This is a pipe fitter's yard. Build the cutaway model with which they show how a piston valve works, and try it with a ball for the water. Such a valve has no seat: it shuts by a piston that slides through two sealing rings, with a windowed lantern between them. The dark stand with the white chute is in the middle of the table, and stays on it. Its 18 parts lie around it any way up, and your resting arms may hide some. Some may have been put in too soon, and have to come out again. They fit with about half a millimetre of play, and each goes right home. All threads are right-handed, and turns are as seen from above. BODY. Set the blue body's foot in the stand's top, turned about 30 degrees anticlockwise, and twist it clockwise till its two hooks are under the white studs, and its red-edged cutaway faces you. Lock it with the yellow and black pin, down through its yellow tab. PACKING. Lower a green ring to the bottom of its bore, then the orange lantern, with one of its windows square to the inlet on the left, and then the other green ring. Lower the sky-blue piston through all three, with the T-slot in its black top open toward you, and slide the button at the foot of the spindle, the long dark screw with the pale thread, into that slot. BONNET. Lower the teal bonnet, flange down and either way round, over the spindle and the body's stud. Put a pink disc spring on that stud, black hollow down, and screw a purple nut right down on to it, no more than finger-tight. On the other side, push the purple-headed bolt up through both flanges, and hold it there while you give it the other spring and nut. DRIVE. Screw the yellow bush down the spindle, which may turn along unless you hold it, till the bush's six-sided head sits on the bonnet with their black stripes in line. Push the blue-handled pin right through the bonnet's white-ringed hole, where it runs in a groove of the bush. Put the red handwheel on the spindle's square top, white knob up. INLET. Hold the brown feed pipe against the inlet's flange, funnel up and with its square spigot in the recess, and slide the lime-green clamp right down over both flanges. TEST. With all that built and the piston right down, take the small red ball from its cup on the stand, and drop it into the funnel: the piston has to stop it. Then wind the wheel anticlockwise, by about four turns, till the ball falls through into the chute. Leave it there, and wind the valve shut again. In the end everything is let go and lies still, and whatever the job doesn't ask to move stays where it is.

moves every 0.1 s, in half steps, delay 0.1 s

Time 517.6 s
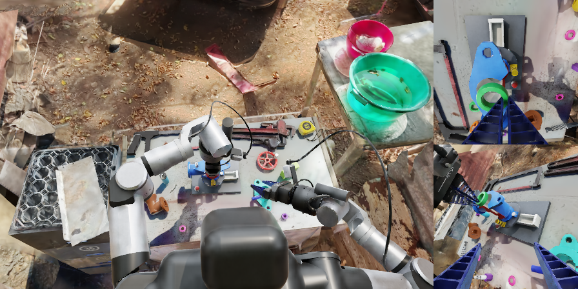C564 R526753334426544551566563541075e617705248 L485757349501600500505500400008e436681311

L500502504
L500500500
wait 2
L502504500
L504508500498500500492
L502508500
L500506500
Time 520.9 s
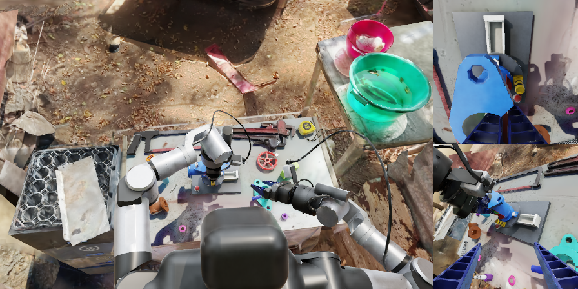C564 R526753334426544551566563541076e617705248 L486773350501600499505499400008e438690311

L500514500
L500514500
L500512500
L500512500
L500512500
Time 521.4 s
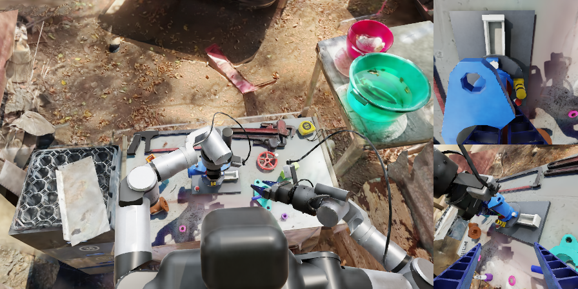C564 R526753334426544551566563541076e617705248 L486776350501600499505499400008e439691310

L500508500
L500504500
L500500500
hold
L500498500
hold
L500498500500500500514
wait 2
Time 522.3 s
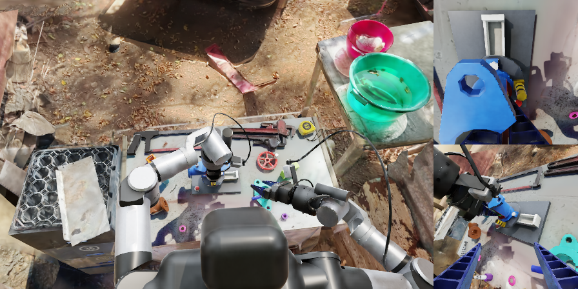C564 R526753334426544551566563541076e617705248 L486777350501600499505499400019e439692310

L500500500500500500492
L500500500500500500491
L500500500500500500494
hold
hold
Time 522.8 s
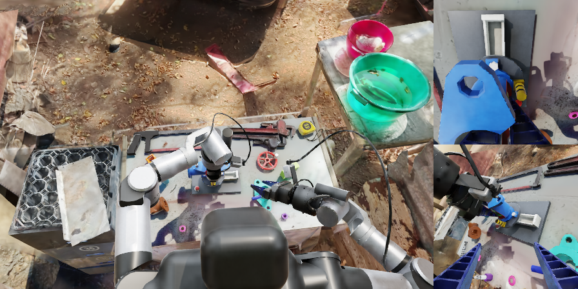C564 R526753334426544551566563541076e617705248 L486777350501600499505499400012e439690310

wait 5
L500476500
L500454500
L502424502
L502410500
L504418502
L504438500
